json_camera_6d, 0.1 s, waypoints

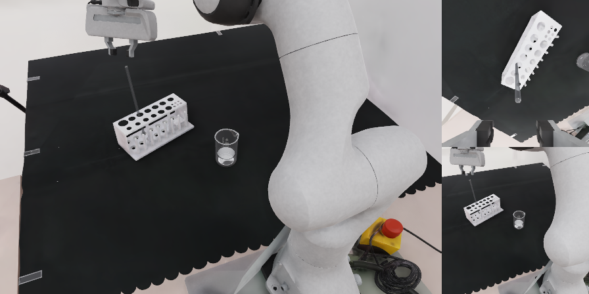R -270 -258 897, -7 94 33, 95 17 -27, 40. Camera 742, 2 -71 -71
{"arm": {"position": [-0.270, -0.258, 0.897], "rotation": [0.314, -0.291, 0.904, 0.947, 0.169, -0.274], "gripper": 0.040}}

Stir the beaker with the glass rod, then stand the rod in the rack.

{"arm": {"position": [-0.270, -0.258, 0.900], "rotation": [0.319, -0.300, 0.899, 0.946, 0.165, -0.280], "gripper": 0.040}}
